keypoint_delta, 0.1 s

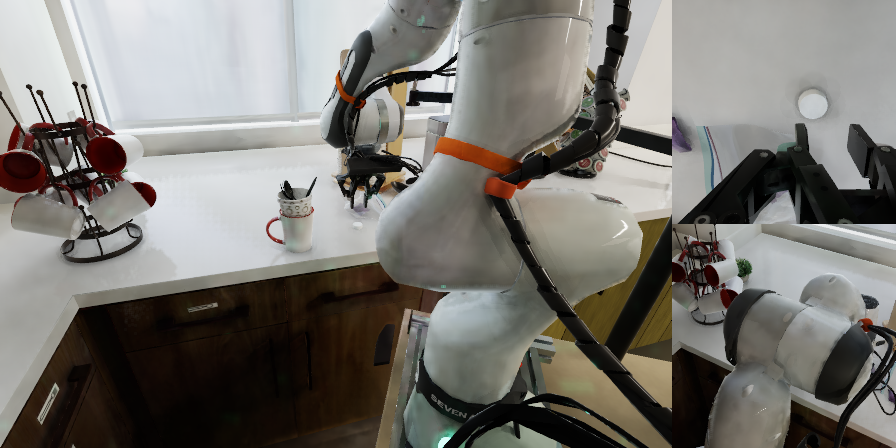R 65 418 891, -3 99 14, -98 0 -19, 36. Camera 802, 0 48 88, 100 0 0

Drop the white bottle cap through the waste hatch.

R500508500519501502482501496
